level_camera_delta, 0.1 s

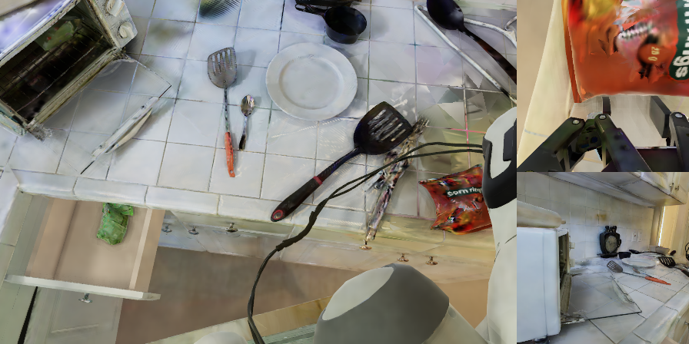R 482 738 206, -3 100 0, -21 0 98, 42. Camera 755, 0 94 34, 100 0 0

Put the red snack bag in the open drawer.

R481497483500519496501
